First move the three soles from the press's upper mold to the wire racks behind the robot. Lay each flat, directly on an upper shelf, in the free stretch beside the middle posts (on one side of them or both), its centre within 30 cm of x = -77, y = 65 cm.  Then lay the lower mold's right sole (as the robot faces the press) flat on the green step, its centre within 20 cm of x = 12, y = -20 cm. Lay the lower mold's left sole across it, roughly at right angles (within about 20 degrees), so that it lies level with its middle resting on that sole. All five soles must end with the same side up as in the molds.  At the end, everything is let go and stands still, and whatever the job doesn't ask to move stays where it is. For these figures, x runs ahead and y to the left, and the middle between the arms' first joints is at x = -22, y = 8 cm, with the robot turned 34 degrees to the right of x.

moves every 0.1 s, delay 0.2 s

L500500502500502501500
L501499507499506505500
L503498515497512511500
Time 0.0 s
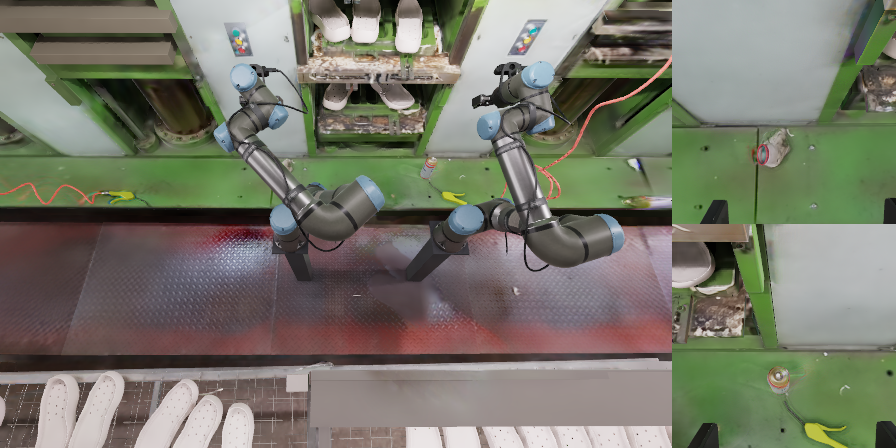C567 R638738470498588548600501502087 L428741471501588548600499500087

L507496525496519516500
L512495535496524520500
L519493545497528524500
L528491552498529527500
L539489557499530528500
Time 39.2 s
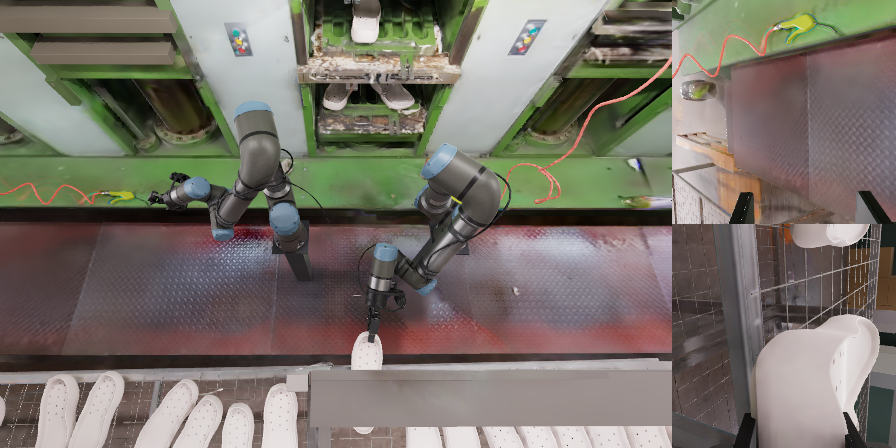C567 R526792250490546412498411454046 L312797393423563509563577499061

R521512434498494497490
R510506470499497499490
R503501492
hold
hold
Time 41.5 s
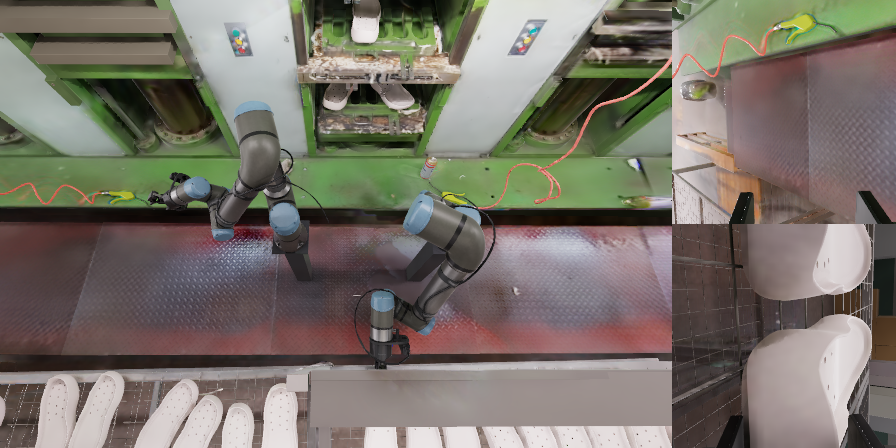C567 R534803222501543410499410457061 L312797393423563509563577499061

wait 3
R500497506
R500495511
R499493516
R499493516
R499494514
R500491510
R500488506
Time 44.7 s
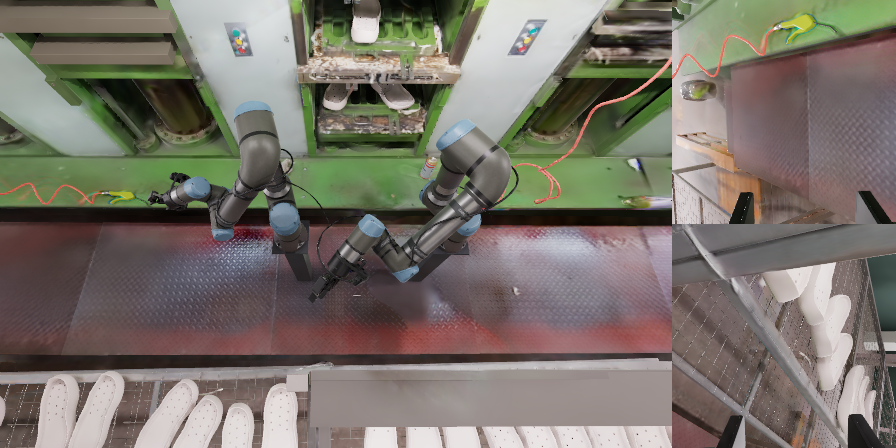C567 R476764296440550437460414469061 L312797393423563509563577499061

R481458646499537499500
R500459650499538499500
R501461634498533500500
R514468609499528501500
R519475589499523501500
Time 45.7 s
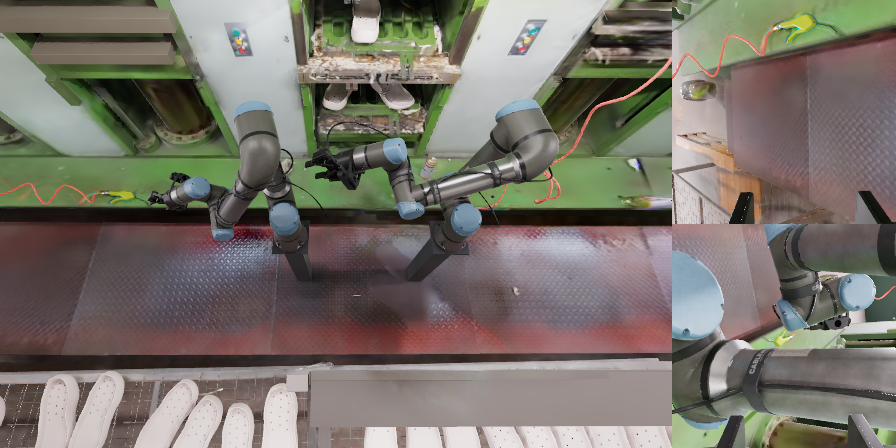C567 R473736397413549507452414516061 L312797393423563509563577499061

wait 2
R497498512500504500500
R492496544500513499500
R489492592500527497500
R493488638500540496500
R509484673501550495500
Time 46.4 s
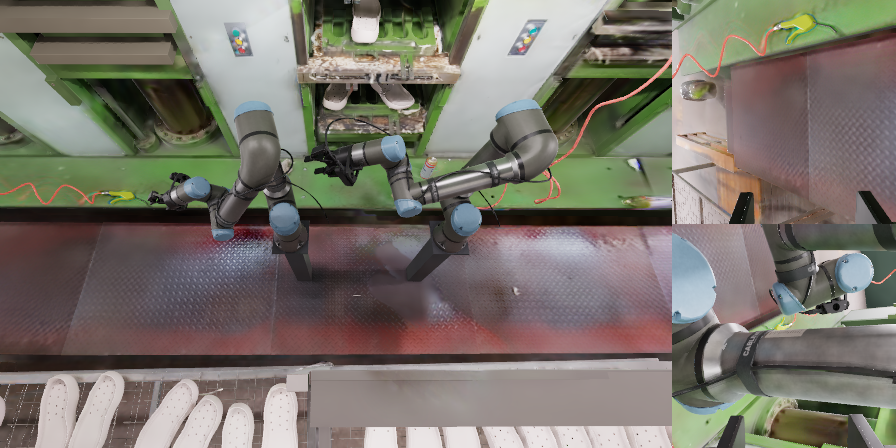C567 R471734411416550519454414522061 L312797393423563509563577499061

R512489620501534497500
R530487630502537497500
R551484645503542498500
R547485630503538498500
R560485619504536499500
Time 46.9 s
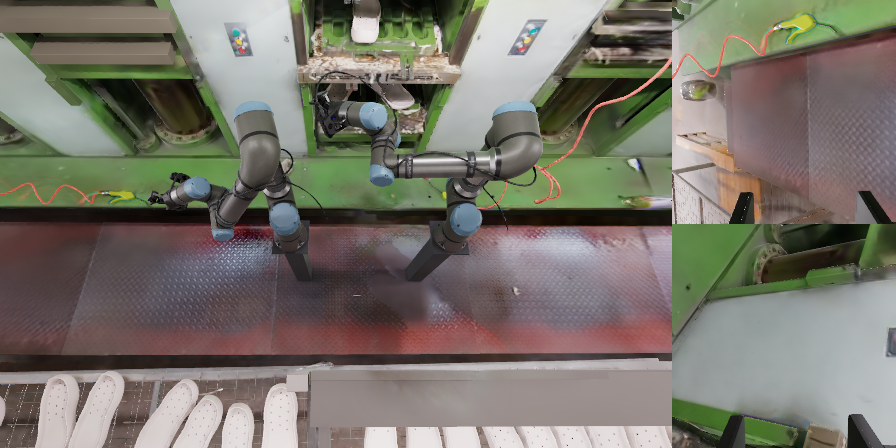C567 R482727477448553567473416546061 L312797393423563509563577499061

R574483616505536498500
R567484603504532499500
R564487579504526498500
R557488563504522499500
R560487564505523498500
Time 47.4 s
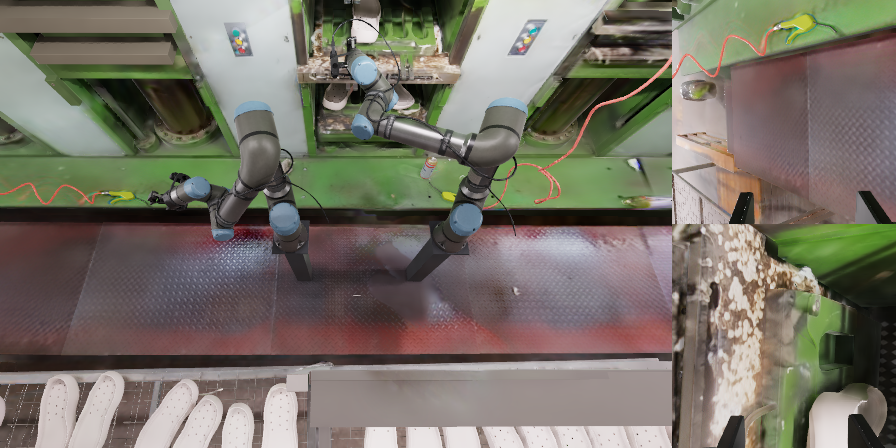C567 R509720521487549586494413549061 L312797393423563509563577499061

R527495527502510499500
R506500506
hold
hold
hold
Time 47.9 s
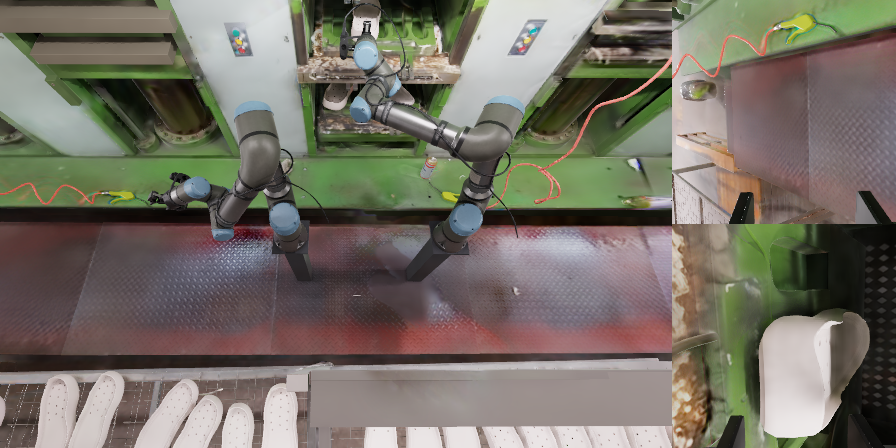C567 R525717537505546589502411546061 L312797393423563509563577499061

R500503505
R500506511
R500506513
R500506513
R500507513
R500507512
R500507512
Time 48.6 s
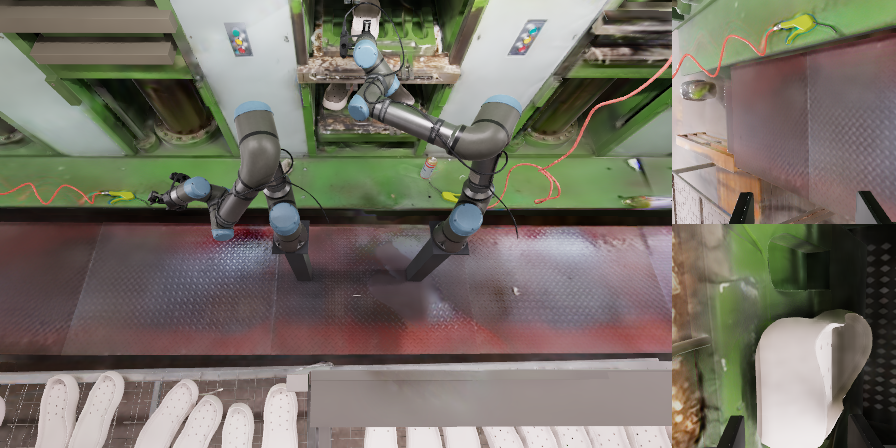C567 R525720542505546589502411546061 L312797393423563509563577499061

R500507513
R500507513
R500507512
R500506512
R501507512
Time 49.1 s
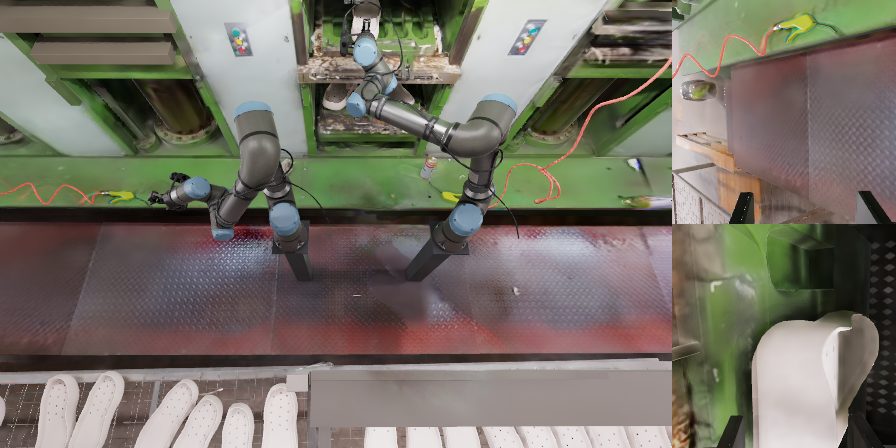C567 R525722547505546589502411546061 L312797393423563509563577499061

R500504508
R500502503
R500500500500501500460
R500501500500501500460
R500500500500501500460
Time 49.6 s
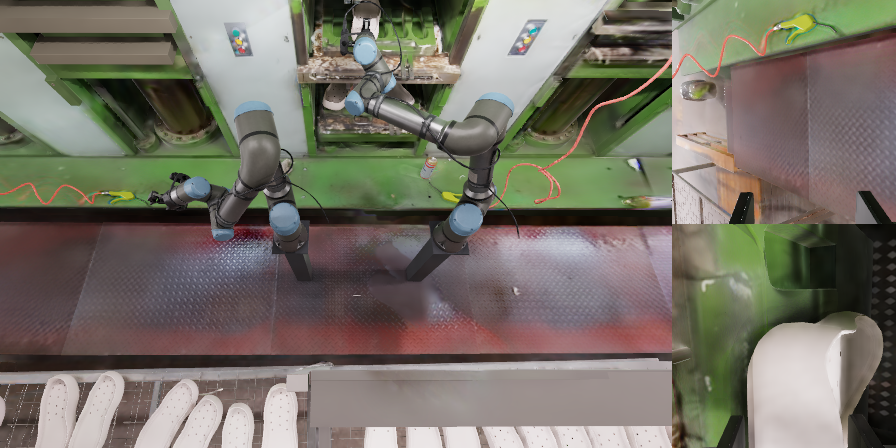C567 R525724550505546589502411546061 L312797393423563509563577499061

R499501500500500500460
R499500500500500500460
R499501500500500500460
R500501500500500500460
hold
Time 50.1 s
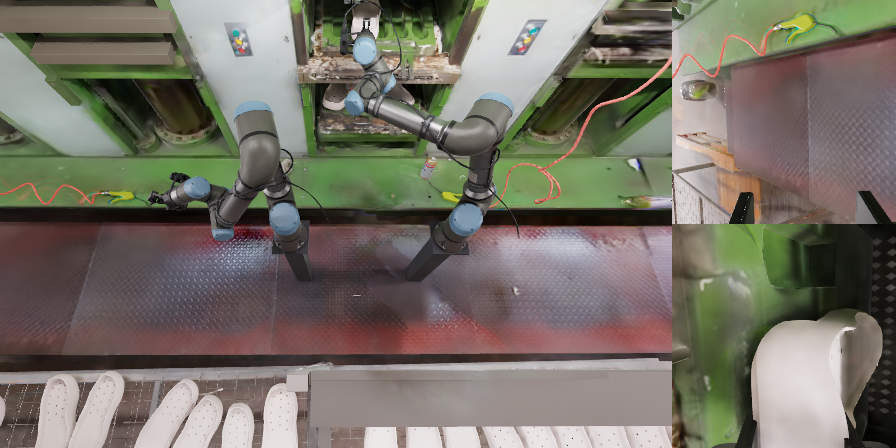C567 R525724550506546589503411546044 L312797393423563509563577499061

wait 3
R500494500
R500488500
R500487500
R500486499
R500485499
R500480500
R501480500
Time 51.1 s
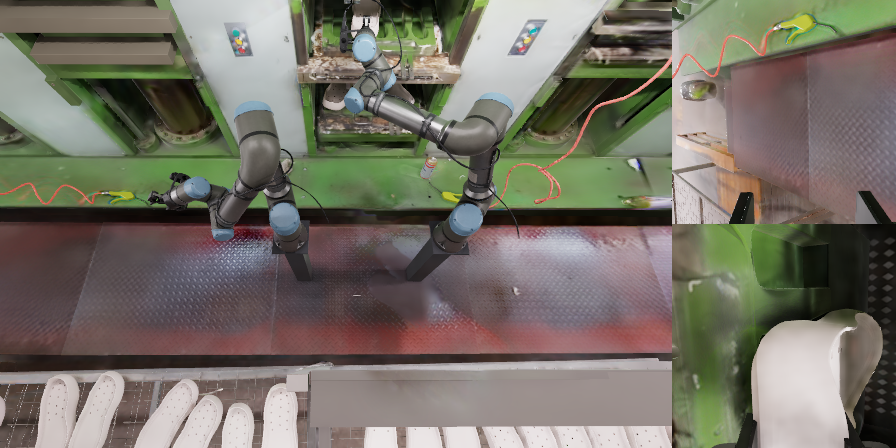C567 R525720550506546588502411546044 L312797393423563509563577499061

R501481500
R501488500
R501493500
R501498500
R501498500
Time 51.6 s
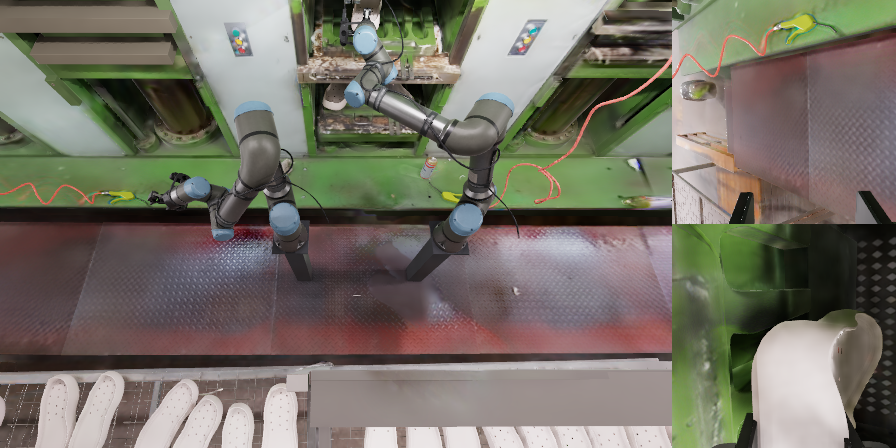C567 R525714550506546589503411546044 L312797393423563509563577499061

R501498500
R501498500
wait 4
R497498495500499500490
R486495480498496500490
R471491456496492500490
R459489431493488500490
R454487409491485499490
R456486390490483498490
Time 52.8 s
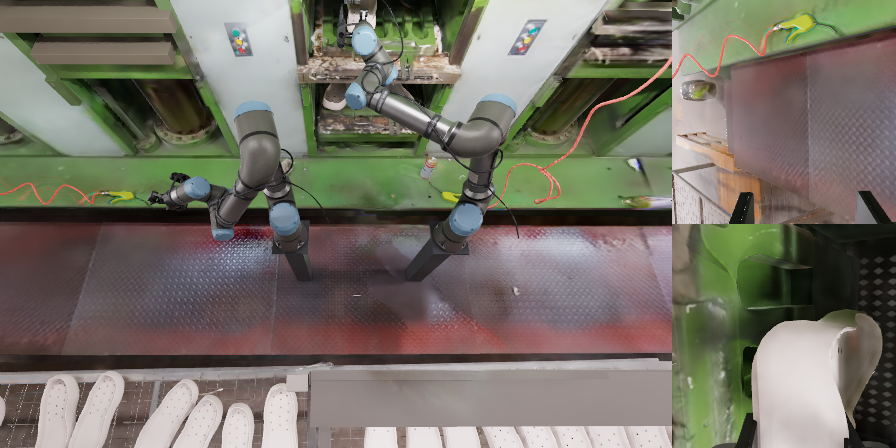C567 R517711537499550587499413550044 L312797393423563509563577499061

R463487376489481497490
R476489366488480497490
R491493364487480495490
R507497366488481494490
R522501374489481492490
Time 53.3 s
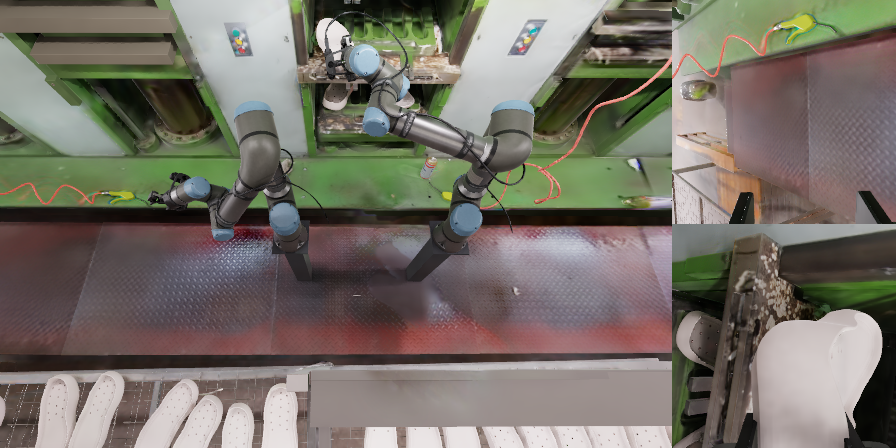C567 R502705483478565573480424561044 L312797393423563509563577499061

R536505386489482492490
R545508401490483491490
R550510419492486491490
R548511436494488492490
R543511453496490493490
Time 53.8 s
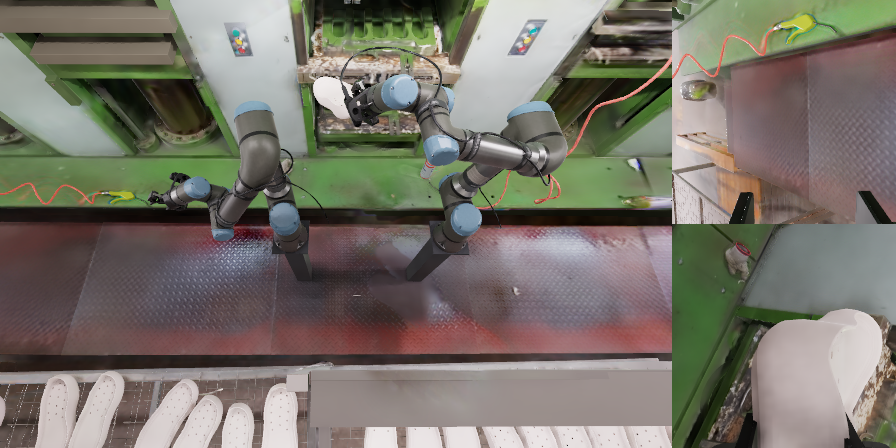C567 R517706433469578554454438563044 L312797393423563509563577499061

R534510467497492495490
R522507481498495496490
R509504492
R502502497
hold
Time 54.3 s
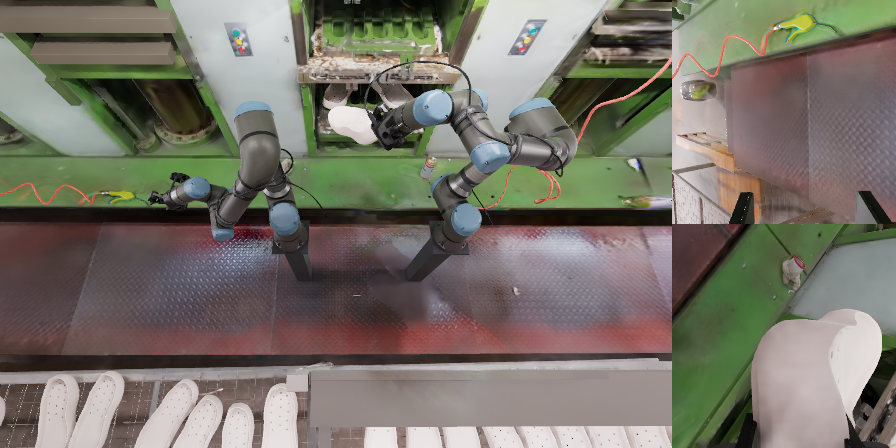C567 R530709419470583547443445561044 L312797393423563509563577499061

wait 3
R497502495500498500490
R490507481498493499490
R481513460495485499490
R474519437493476498490
R471523416492467498490
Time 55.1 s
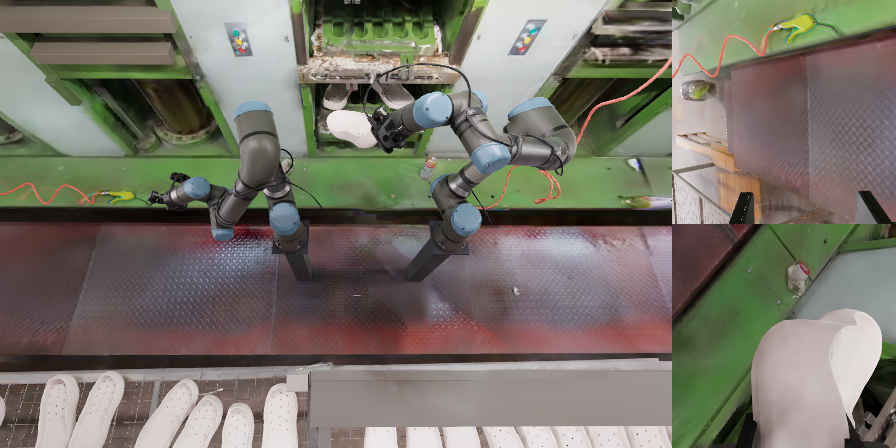C567 R527711413467585542438447558044 L312797393423563509563577499061

R473525398491460498490
R479525382490454499490
R489523371489450501490
R503520365489447503490
R518517363489445505490
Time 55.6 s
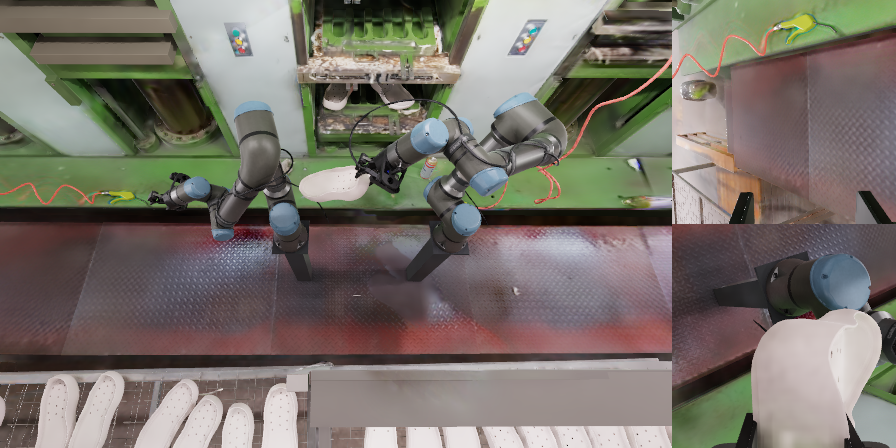C567 R516721367454589503413454516044 L312797393423563509563577499061

R534513367490444507490
R547508376490445509490
R557504390490449510490
R562501405489453510490
R562500422490459510490
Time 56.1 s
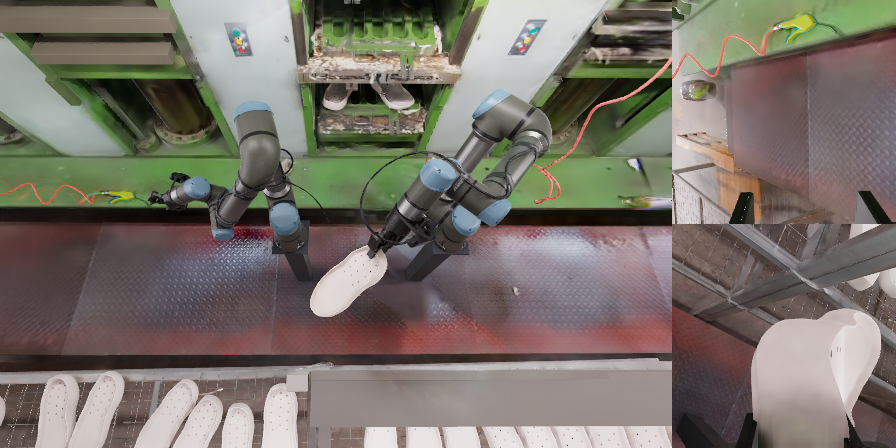C567 R530726308464580451433442454044 L312797393423563509563577499061

R556499441491465509490
R545499459493474507490
R528499476495484505490
R513500490498493502490
R503501498
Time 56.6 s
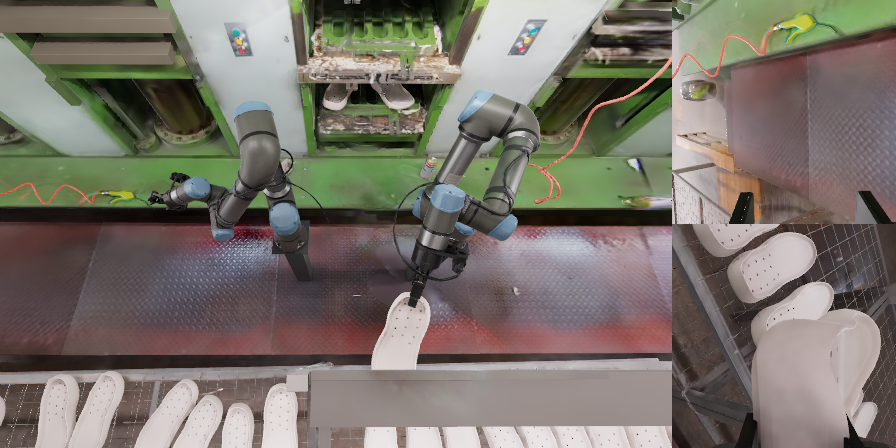C567 R552725282485568428470428438044 L312797393423563509563577499061

hold
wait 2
R498501496
R493502485499500501490
R484505470497499501490
R475510454496497502490
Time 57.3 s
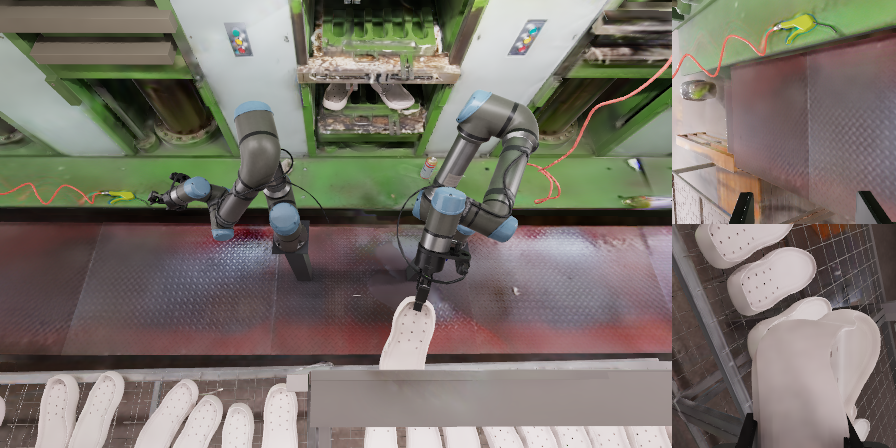C567 R552726280486568428471428437044 L312797393423563509563577499061

R468518442495496502490
R462526433494496502490
R456535429493496502490
R452545428493495503490
R450556431493495504490
